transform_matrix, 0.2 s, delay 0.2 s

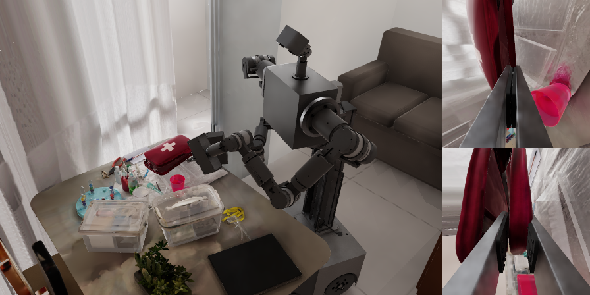R 418 -183 100, 90 -40 -16, -14 6 -99, 14. L 464 -50 152, 33 -70 -63, -29 56 -77, 0. Camera 795 1238 1120, -28 -77 -56, -94 34 0
right matrix: -0.402 -0.143 0.904 0.418 -0.916 0.060 -0.397 -0.183 0.003 -0.988 -0.155 0.100; gripper: 0.014
left matrix: -0.897 -0.288 0.335 0.464 -0.441 0.563 -0.699 -0.050 0.013 -0.775 -0.632 0.152; gripper: 0.000

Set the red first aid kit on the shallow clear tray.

right matrix: -0.409 -0.151 0.900 0.417 -0.913 0.054 -0.405 -0.183 0.013 -0.987 -0.160 0.095; gripper: 0.000
left matrix: -0.899 -0.279 0.337 0.471 -0.437 0.564 -0.701 -0.074 0.006 -0.777 -0.629 0.136
